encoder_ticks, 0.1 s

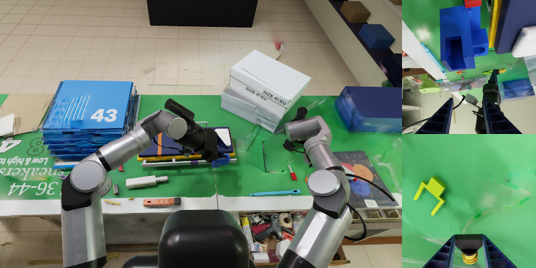R joints 77 -154 -70 -47 -104 60 81, 562 -493 39, 25 -33 -91, -21 90 -38, 34. L joints -111 41 -80 -67 137 55 -39, 453 -143 174, 5 -69 -72, 99 -4 11, 36. Camera -5 -1 922, 59 -6 -81, -4 -100 4
2927,293,1250,1509,867,2729,2964,34,783,2513,1134,1291,3603,2668,1608,36

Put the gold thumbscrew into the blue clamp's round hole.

2869,343,1289,1369,956,2702,3058,0,796,2562,1165,1201,3565,2629,1729,35
